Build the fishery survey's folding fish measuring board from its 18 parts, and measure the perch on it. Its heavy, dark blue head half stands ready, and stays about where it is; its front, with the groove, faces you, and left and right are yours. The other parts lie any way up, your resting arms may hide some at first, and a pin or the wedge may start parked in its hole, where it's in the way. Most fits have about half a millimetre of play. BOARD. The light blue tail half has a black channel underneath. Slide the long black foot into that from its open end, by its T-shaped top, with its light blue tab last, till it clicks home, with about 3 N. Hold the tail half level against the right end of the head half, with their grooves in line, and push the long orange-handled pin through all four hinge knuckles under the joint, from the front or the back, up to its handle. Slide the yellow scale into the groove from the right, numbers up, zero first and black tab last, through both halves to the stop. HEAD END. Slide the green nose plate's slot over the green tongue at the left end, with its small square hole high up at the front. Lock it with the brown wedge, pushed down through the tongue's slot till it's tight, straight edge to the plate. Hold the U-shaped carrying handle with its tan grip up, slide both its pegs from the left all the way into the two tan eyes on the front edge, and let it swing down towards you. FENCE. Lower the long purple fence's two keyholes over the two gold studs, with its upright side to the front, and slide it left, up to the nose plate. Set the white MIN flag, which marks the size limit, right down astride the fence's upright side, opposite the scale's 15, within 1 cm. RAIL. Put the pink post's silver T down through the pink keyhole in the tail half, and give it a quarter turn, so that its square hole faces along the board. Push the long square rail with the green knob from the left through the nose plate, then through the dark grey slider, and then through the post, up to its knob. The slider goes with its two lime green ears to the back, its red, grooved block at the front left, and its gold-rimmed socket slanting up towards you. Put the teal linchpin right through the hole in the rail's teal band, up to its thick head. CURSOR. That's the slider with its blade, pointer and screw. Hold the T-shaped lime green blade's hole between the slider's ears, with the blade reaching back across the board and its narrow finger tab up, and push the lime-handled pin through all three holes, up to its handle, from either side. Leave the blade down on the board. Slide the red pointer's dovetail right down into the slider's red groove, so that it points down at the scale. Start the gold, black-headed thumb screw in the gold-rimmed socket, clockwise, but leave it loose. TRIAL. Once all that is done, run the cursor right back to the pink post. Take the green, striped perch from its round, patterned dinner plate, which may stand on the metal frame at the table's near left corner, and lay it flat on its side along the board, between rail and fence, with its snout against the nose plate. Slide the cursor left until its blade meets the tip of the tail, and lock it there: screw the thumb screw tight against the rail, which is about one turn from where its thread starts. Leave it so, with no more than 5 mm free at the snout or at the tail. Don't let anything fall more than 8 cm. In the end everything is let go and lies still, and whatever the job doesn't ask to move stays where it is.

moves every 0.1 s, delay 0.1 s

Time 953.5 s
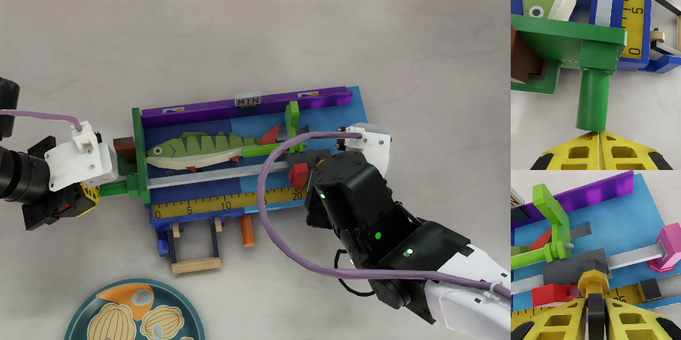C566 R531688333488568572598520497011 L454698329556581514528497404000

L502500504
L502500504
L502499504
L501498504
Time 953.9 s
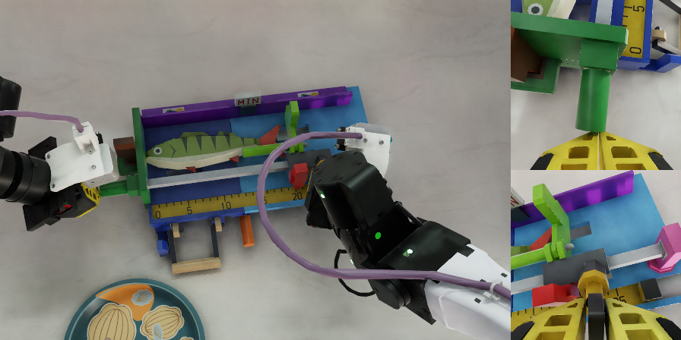C566 R531688333488568572598520497011 L454698329556582514528497404000

L502497504
L502497503
L501497503
L502497503
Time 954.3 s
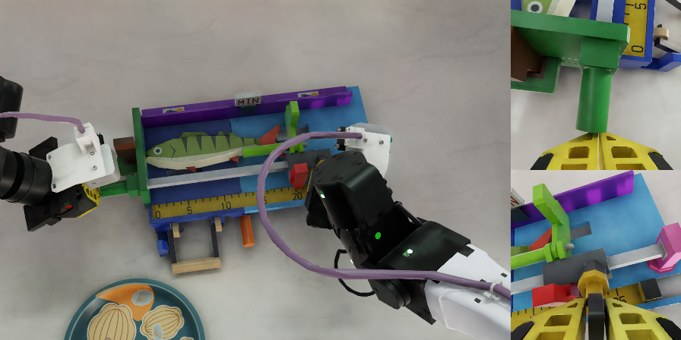C566 R531688333488568572598520497011 L454699329555582514528498404000

L502496503
L501496503
R498500499 L501496502
R495500499 L501496502
R493500499 L501496502
R493500500 L501496502
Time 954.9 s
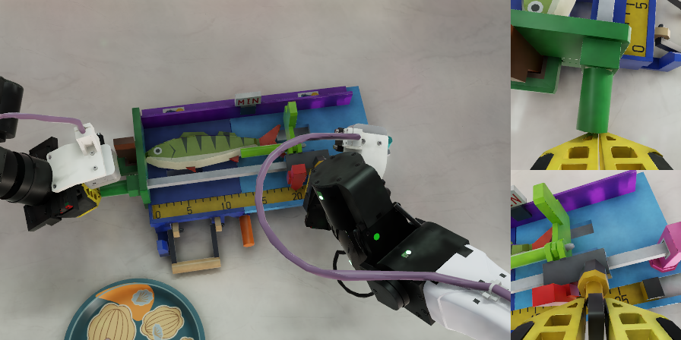C566 R530688333488568572598520498011 L454699329555582514528498404000

R497500501 L501496502
L501497502
L501497502
L501497502
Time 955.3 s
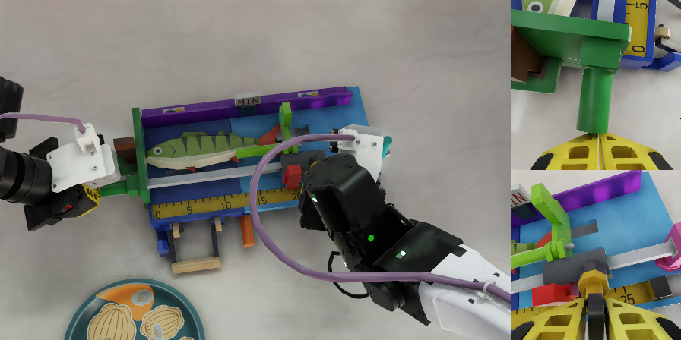C566 R529688333488568573598520498011 L454699329555582514528498404000

L501497502
L501497502
L501497502
L501497502
